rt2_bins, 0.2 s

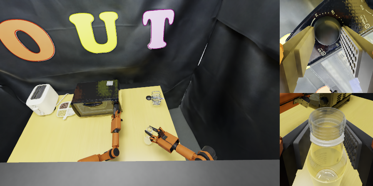R 385 -62 187, 65 64 -42, 70 -71 0, 33. L 590 177 142, 99 11 0, -6 57 -82, 31. Base. Camera 56 0 919, 66 -1 -75, -1 -100 0

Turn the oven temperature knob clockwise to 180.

0 128 128 128 128 128 128 150 128 128 130 194 133 128 165 128 128 128
